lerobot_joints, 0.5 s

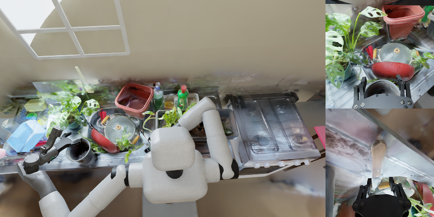R joints 97 -4 -117 -113 -29 3 57, 237 123 45, 27 24 -93, -60 80 4, 44. L joints 74 49 -85 -97 -48 21 -73, 265 536 243, 72 -41 -56, -50 -87 -1, 72. Camera -160 48 1242, 50 -2 -87, -6 -100 -1
{"right_j1.pos": 96.9, "right_j2.pos": -4.1, "right_j3.pos": -117.1, "right_j4.pos": -112.8, "right_j5.pos": -28.8, "right_j6.pos": 3.2, "right_j7.pos": 57.4, "right_grip.pos": 61, "left_j1.pos": 74.4, "left_j2.pos": 49.3, "left_j3.pos": -85.0, "left_j4.pos": -96.6, "left_j5.pos": -48.2, "left_j6.pos": 20.9, "left_j7.pos": -72.7, "left_grip.pos": 100}

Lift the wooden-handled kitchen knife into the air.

{"right_j1.pos": 92.5, "right_j2.pos": -2.3, "right_j3.pos": -116.3, "right_j4.pos": -112.2, "right_j5.pos": -32.7, "right_j6.pos": 1.6, "right_j7.pos": 59.7, "right_grip.pos": 60, "left_j1.pos": 74.4, "left_j2.pos": 49.3, "left_j3.pos": -85.0, "left_j4.pos": -96.6, "left_j5.pos": -48.2, "left_j6.pos": 20.9, "left_j7.pos": -72.7, "left_grip.pos": 100}
